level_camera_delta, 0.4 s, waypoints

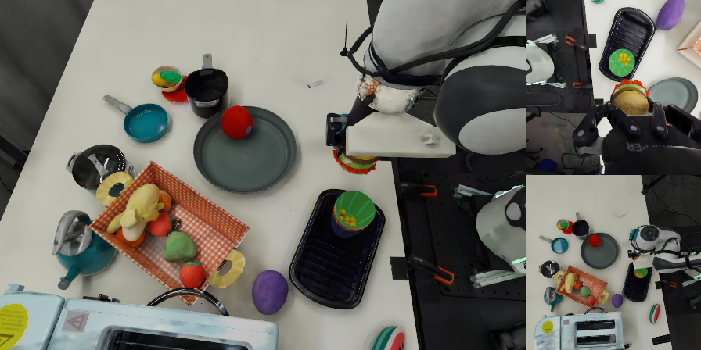R 175 527 319, 2 100 0, -100 2 5, 66. Camera 731, 0 89 46, 100 0 0

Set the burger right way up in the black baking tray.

R475518374500494502460
